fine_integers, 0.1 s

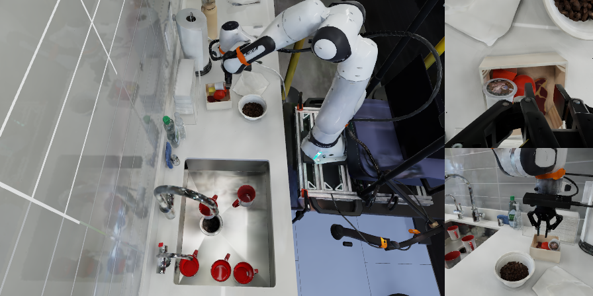R 451 -259 133, -1 5 -100, -9 99 5, 26. Camera 419 673 1262, 3 -45 -89, -100 -7 0
45067,-25864,13288,1488,-31341,-721,2586

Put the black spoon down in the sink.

42963,-28450,13958,1485,-31407,-1342,2566
